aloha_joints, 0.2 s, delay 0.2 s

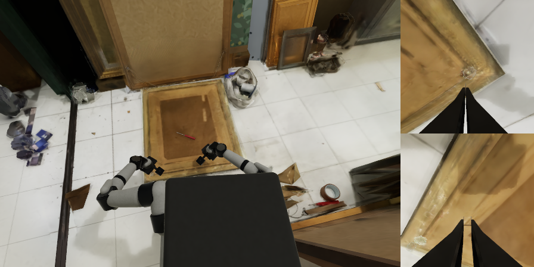R joints -27 28 -51 -93 -53 3 -78, 446 -60 115, 2 0 -100, 74 67 1, 10. L joints -26 65 -48 -94 -37 -13 -57, 383 328 104, 0 0 -100, -84 55 0, 1. Camera -147 19 1417, 51 -2 -86, -5 -100 -1
[-0.452, 1.126, -0.837, -1.636, -0.654, -0.231, -0.993, 0.01, -0.480, 0.497, -0.891, -1.619, -0.928, 0.056, -1.359, 0.11]

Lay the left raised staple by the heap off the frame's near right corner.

[-0.452, 1.126, -0.837, -1.636, -0.654, -0.231, -0.993, 0.00, -0.651, 0.690, -1.128, -1.420, -0.856, -0.063, -1.028, 0.07]
